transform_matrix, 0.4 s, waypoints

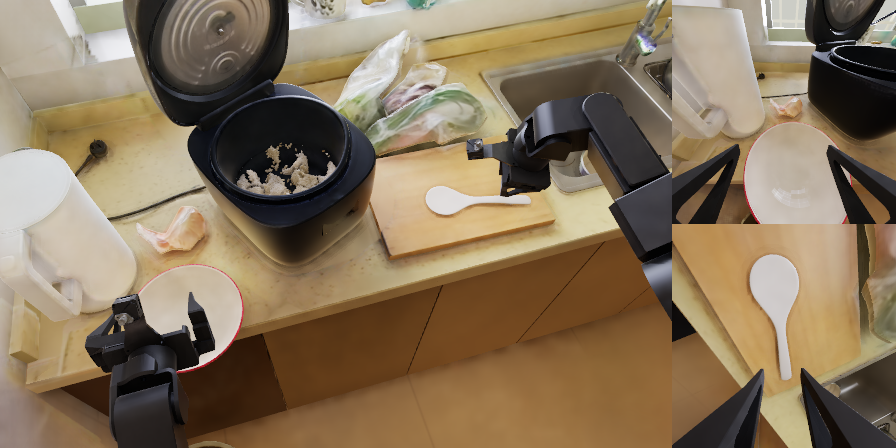R 557 -371 96, 21 5 -98, 92 -35 18, 40. L 449 239 146, 94 1 -34, 1 -100 -1, 99. Camera 113 71 773, 54 -15 -83, -27 -96 0
right matrix: 0.338 0.918 0.209 0.557 0.934 -0.354 0.047 -0.371 0.117 0.180 -0.977 0.096; gripper: 0.040
left matrix: 0.345 0.005 0.939 0.449 -0.005 -1.000 0.007 0.239 0.939 -0.007 -0.345 0.146; gripper: 0.099

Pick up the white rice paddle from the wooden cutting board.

right matrix: 0.253 0.960 0.118 0.572 0.967 -0.252 -0.023 -0.384 0.007 0.120 -0.993 0.089
left matrix: 0.345 0.006 0.939 0.449 -0.004 -1.000 0.008 0.239 0.939 -0.006 -0.345 0.146
